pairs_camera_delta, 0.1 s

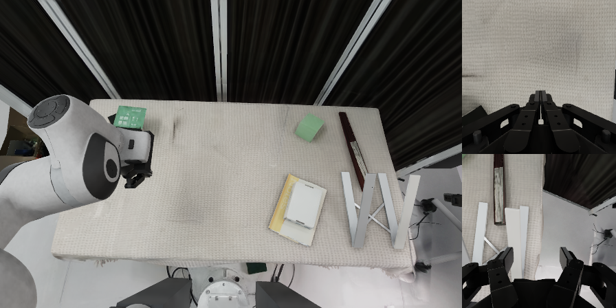R 606 112 646, -2 5 100, 100 -6 3, 60. L -235 50 681, 14 36 92, 0 93 -36, 1. Camera 863, 2 -36 -93

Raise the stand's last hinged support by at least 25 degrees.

R: position x=+53 y=-17 z=-12 rotation rx=-15.7 ry=+0.1 rz=+3.2 grip=-1 | L: position x=+0 y=+0 z=+0 grip=-1
